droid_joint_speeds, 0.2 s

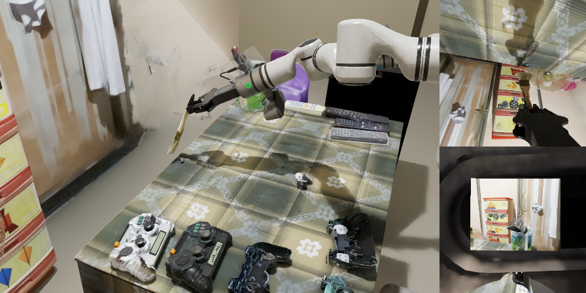R joints -9 121 -57 -103 -103 -59 117, 433 -318 145, 92 27 -27, 28 -96 0, 66. L joints -82 -93 151 57 154 63 -103, 647 147 168, 86 20 -48, -25 97 -4, 19. Camera 146 961 634, 39 -76 -52, -89 -46 0

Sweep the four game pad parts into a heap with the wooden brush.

[0.00, 0.00, 0.00, 0.00, 0.00, 0.00, 0.00, 0.00, 0.09, -0.13, 0.07, -0.12, 0.13, -0.11, -0.10, 1.00]
